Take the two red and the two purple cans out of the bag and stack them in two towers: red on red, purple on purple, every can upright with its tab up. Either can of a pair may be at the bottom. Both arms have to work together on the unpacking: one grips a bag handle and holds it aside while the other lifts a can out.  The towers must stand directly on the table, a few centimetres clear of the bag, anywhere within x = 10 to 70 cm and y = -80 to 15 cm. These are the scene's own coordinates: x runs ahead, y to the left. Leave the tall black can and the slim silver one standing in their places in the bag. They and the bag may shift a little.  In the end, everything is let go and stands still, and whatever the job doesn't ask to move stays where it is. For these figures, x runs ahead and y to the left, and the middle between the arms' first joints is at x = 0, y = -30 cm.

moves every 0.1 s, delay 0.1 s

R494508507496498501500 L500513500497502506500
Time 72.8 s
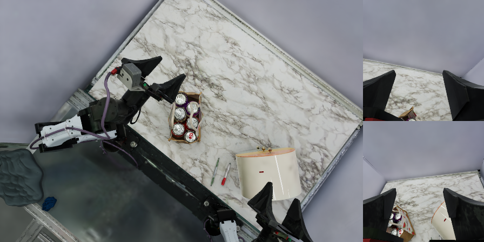C585 R568664216554496584582528449091 L495670301565486575567464435091

R487516514493495502500 L499527500493504511500
R480525523489492503493 L497535501490504515500
R476531530486491504493 L495536502489505515500
R476534531485491505495 L494530500489505513500
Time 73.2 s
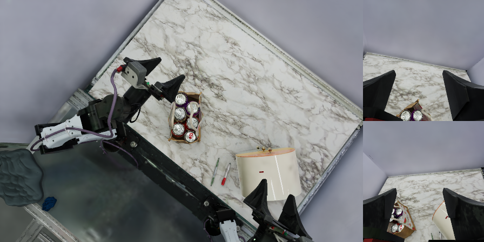C585 R565668219549502587584526452087 L495677303566497575571469437091

R474535531484490505495 L493526500489505512494
R472533529485489506495 L493525499489505512494
R472528525486488507500 L494523499489505512500
R470527524487488507495 L493525499488505513500
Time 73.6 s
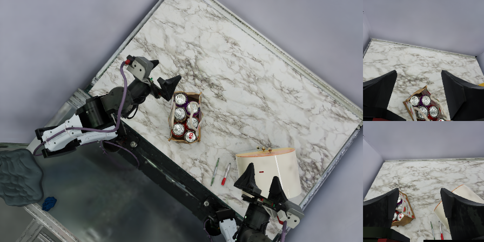C585 R559679229543519588586520454080 L493688305566515574574474439085

R470528524486487508495 L493526499488506513500
R471528522487488507500 L493525498488506512500
R470528523486488508495 L492526497488506513495
R471528523486488508495 L493526496489506514495
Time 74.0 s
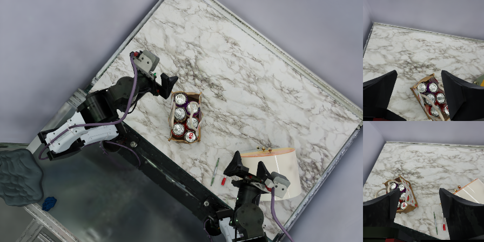C585 R551689239532535588590518461075 L490698307564534569577479440084

R472524520487488508500 L493523497490506513500
R472524520488488508495 L492523499490505513500
R471525521487488508495 L491522501491505513500
R474524521487489507500 L492518502492505512500
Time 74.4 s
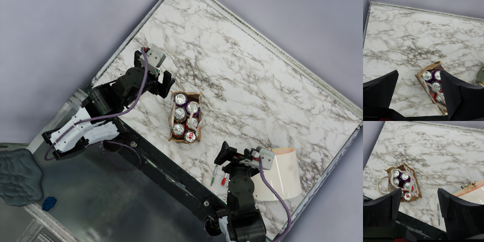C585 R543698247520550584593517468068 L488708307559551562578483440081

R474525523487489507495 L492519502492505513495
R474526523486490507500 L492519502492505513495
R475524520487490507500 L492518503493505512500
R475524521487490507495 L492519503493505512500
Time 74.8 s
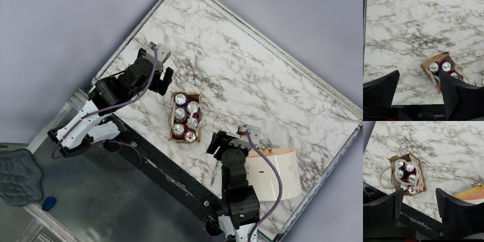C585 R536707255508563577595517476062 L486716309551566555579489440076

R474526521486490507495 L492519504493504512500
R476524520486490507500 L494517505493504512500
R476525521487490507495 L495517506493504511500
R477524518487490506495 L495515506494503510500
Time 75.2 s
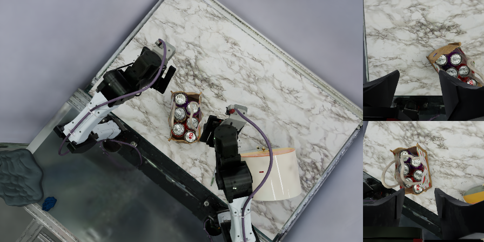C585 R528715263498573568596520481057 L484725311542577548579495439076

R480521514489490505500 L495513505495503508500
R483516511491491504500 L496509503496503506500
R488512505493493503500 L497504503497503504500
R490508502495494503500 L498503503498502503494
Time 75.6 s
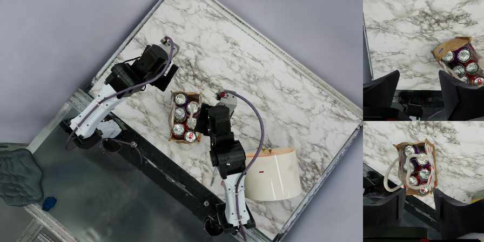C585 R523723270490580559597522486053 L482731312534584543579499439076

R492506502496495503500 L499502503498502502494
R492505503497495503500 L499501503
R492505504497496502500 L499500503499501501500
R493507504497496502500 L499501502499501501500
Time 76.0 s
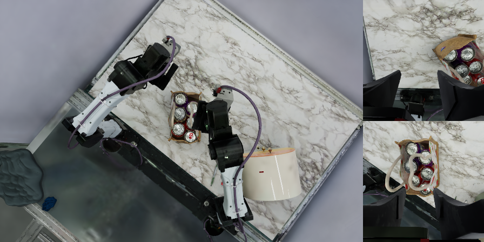C585 R520725272486582556596524489053 L482733313532586541579500438070

R494506503497496502500 L500502502498502502500
R494506502497496502500 L499503502498502502500
R494503502498496502500 L499502502
R496502500499497502500 L499499502
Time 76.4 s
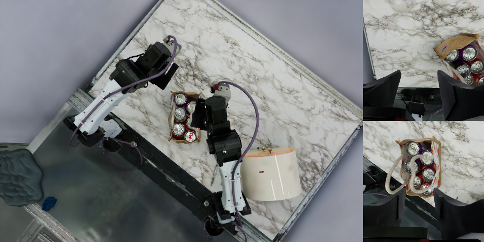C585 R519727273484583553596525490053 L482734313530587539578501438070

R497501498 L499498501
R498500498 L500498500
R498497498 L500498500
R498495499 L500498500
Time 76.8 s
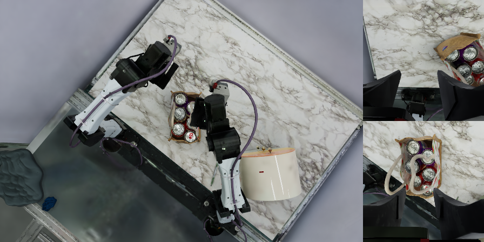C585 R518729274483584551596525491053 L482734314530587539578501438070

R499495499 L500498500
R500495499 L500498501
R500495499 L501497501
R501496500 L501497501
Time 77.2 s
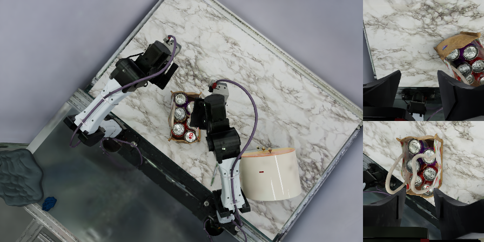C585 R518729273482584551596526492053 L481734313530587538578500437070

R501496500 L501497501
R501496500 L500498500
R501496500
R501496500
R501496500
R501496500
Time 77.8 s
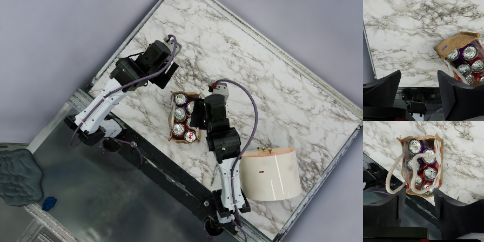C585 R518729273482584551596526492053 L482734314530587538578500437070

R500497500
hold
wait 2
R493508506
R486515511499500499500
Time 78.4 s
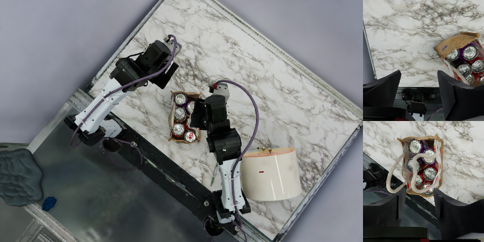C585 R518728273481583552596526492053 L482734314530587538578500437070

R486516511
R486522512
R485528515496500499500
R486534517494501498500
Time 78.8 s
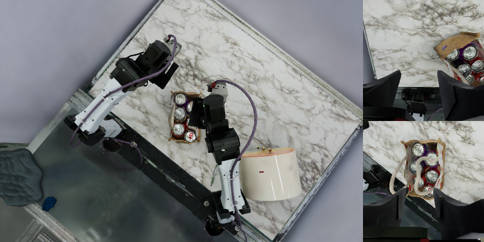C585 R516728275480582554596527494053 L482734314530587538578500437070

R488534515494501498500
R489530512494501498500
R491527510495501498500
R492527509495501498500
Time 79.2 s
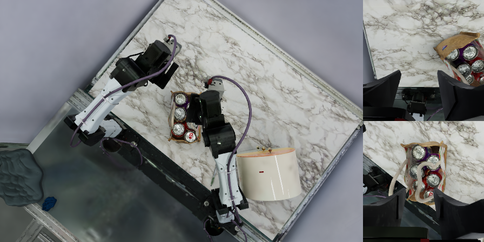C585 R514731278480582553596527494053 L482734314530587538578500437070

R492530510495501498500
R491533510494501498500
R491533509493501498500
R491529508495501498500
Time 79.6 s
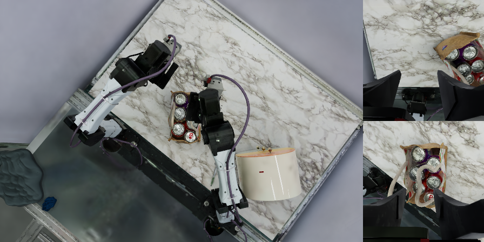C585 R514734279480582553596527494053 L482734314531587538578500437070

R492527507495501498500
R492526506494501498500
R494522504495501498500
R494521504495501498500
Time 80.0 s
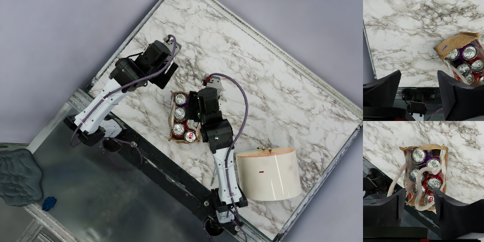C585 R513735281480583553596527494053 L482734314531587538578500437070

R494521503495501498460
R494521503495501498460
R494520502495501498460
R497516501496500498485
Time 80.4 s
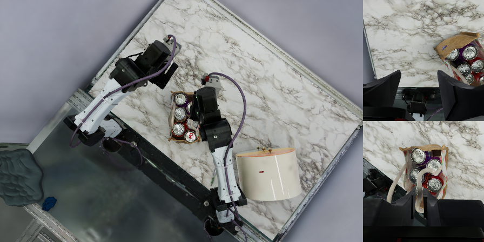C585 R512737281481583552596526493012 L482734314531587538578500437070

R499510500497500499493
R502509500497501499493
R502509500497501499493
R502509500497501499493
R502508500
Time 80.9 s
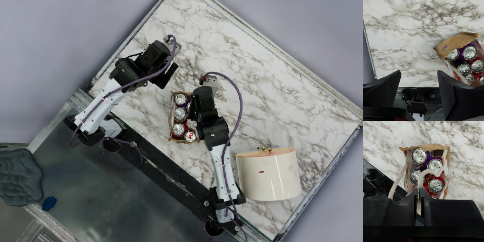C585 R511738281481584551596526493008 L482734314531587538578500437070

R502507500
R502506499
R502504499
R502504499
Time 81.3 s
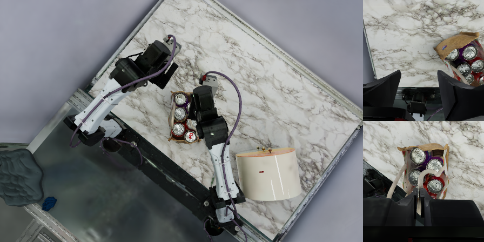C585 R511740282482584550596525492008 L482734314531587538578500437070

R501503499
R501503499
R506502499499500503493
R511502499499500506493
R520502498499499512493
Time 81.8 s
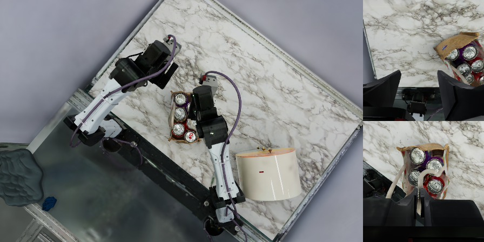C585 R512741282482585549597525492008 L482734314531587538578500437070

R529494497501499518493
R535486495504498524493 L500500500500498501500
R533481493505496528493 L500500501
R527478492507494532493 L507503494499495501500
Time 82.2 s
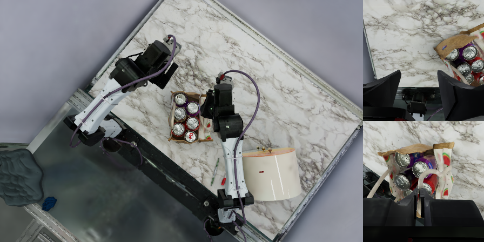C585 R525749283475585546592535484008 L482734314531587538578500437070

R523477493508493533493 L515508487497493501500
R518478493509493532493 L524513479496493503500
R513478493510493529493 L530518474494493504500
R508477494510493526493 L529521475494493505500
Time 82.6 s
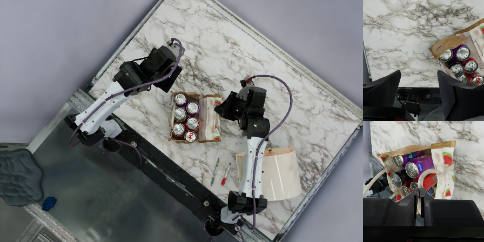C585 R538752282455576547579558482008 L487734309531587538579499439070

R505476494510494522493 L528521475494493506500
R503477494510494520493 L527519475495493506500
R504482495509494519493 L528518474495494506500
R501483495508494517493 L530519474496494505500
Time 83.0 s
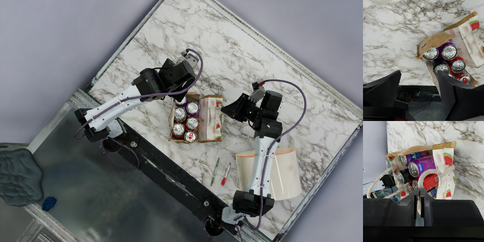C585 R544754282442565550567573483008 L497739300528590534580498440070

R500484495507494514493 L530520475496495504500
R499486495507493512493 L531520476497496504500
R496486495507493509493 L522515484498496503500
R494485495507494507493 L522519487499497501500
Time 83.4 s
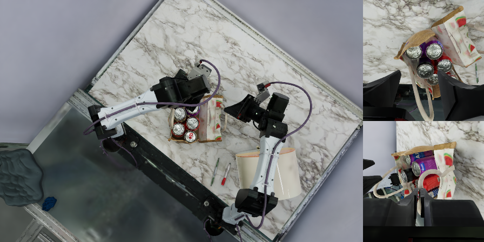C585 R547754282436557551558580484008 L507744292526592530580497441070

R493484495507494505493 L523524487500498500500
R493484495507494504493 L525527487500500499500
R493482495507494504493 L520539488500501500500
R493482495507494504493 L513545491
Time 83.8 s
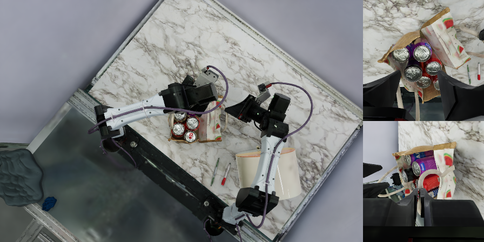C585 R547754282435556551557581484008 L514747287529591529580493440070

R493483495506495503493 L507543494501500502500
R494484495506495503493 L506531496
R494486496505496502493 L503523497
R494487496504497502493 L499519499502500500500
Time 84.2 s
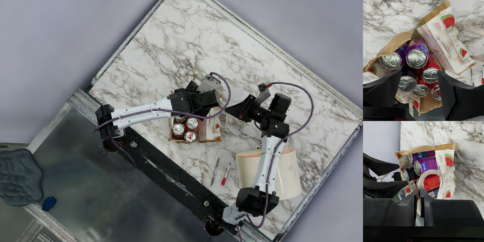C585 R547753282433553551556582488008 L517758285528592528579494439070

R496489496503498501493 L495518499
R496490496 L494514499
R497490496 L493511498
R497492496 L493510498
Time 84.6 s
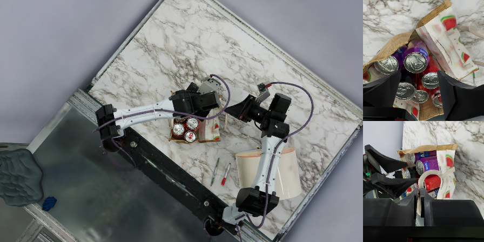C585 R546752282431551551555583490008 L517763285528592527579494439070

R498494497 L492511498
R499499498 L492510498
R499503499 L493507498
R499504499 L494505499
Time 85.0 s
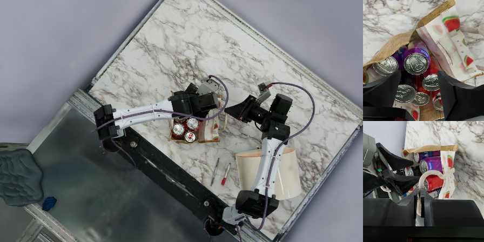C585 R546749281431550552555583493008 L516765285529592528579493439070

R500504499 L494503499
R500504499 L493504499
R500504500 L492504498
R500504500 L493503499
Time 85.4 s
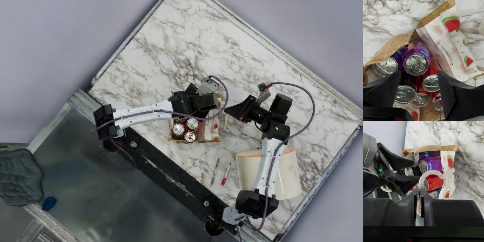C585 R546749281431550552555583493008 L516765285529591528579493439070

R500504500 L496502499
R500504500 L498501500
R500504500 L498502500
R500504500
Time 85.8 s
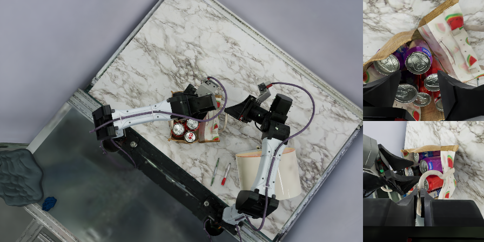C585 R546749281431550552555583493008 L515765284528591529579495439070

R500504500
R500503500
R500503500
R500502500
R500502500
R500502501 L498508496499502503500
R500502501 L496515493498503505500
R500502501 L496519493498503507500
R500502500 L498520495498502507500
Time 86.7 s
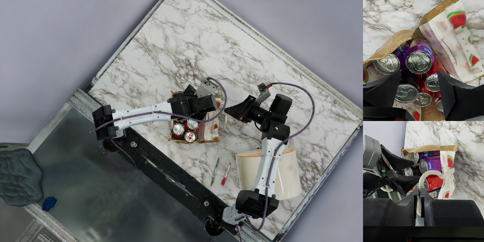C585 R546750281431550552555583493008 L514767284527592529579496439070

L503520501498501507500
L506524505498500508500
L508525506498499508500
L509521506498500506500
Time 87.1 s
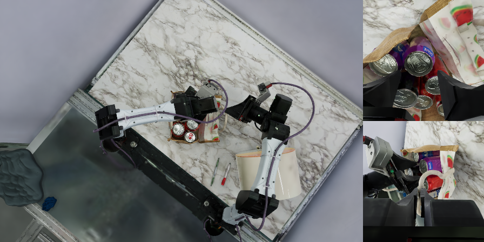C585 R546750281431550552555583493008 L514771283522593528579500438070

L510514506498500504500
L510507505
L511508505498500502500
L510511504498500503500
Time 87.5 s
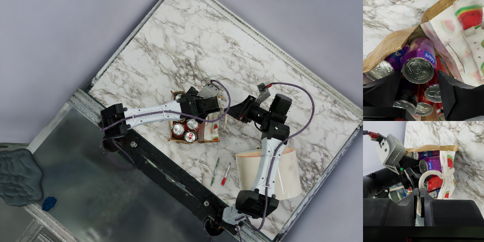C585 R546750281431550552555583493008 L514775284518594528579503439070

L510512504498500502500
L510512503
L509510502
L509509502
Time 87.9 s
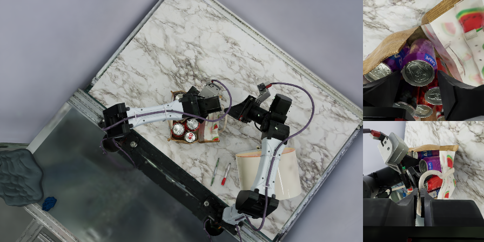C585 R546750281431550552555583493008 L515776284517595528579504439070

L509509502
L509509502
L508508501
L505502501498500500480
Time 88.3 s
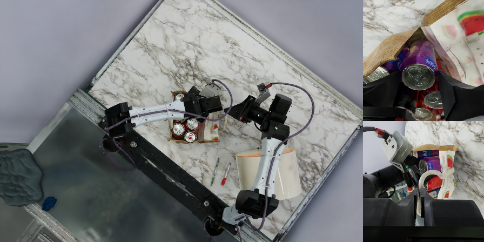C585 R546750281431550552555583493008 L515778285515595527579505439070

L501496501499500499480
L501495501499500498485
L501495500500500498485
L501495500500500498485
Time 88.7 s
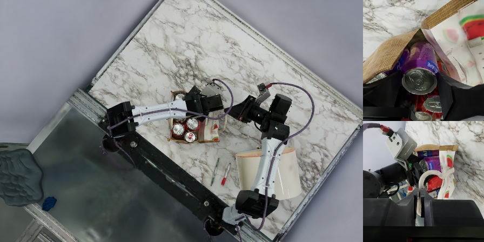C585 R546750281431550552555583492008 L516779285514595527580505440066

L501495500
L501495500
L501495500
L501495500
L501495500
L501495500
L501495500
L501495500
L501495500
L501496500
L501496500
L501496500
L501496500
L501496500
L501496500
L501497500
